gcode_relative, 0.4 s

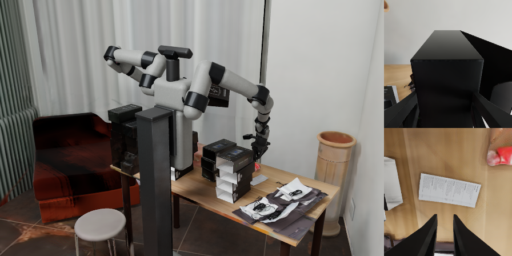R 455 -188 144, -1 17 -99, 100 -3 -1, 17. L 349 156 464, 58 -82 -4, -45 -36 81, 52. Camera -1144 -1067 969, 72 61 -34, 65 -76 0

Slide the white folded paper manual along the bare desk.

T1 G91 G1 X0.7 Y-0.3 Z-37.1 A0.0 B0.0 C0.0 S18.4
T2 G91 G1 X0.6 Y0.3 Z0.1 A0.1 B-0.1 C0.2 S45.1
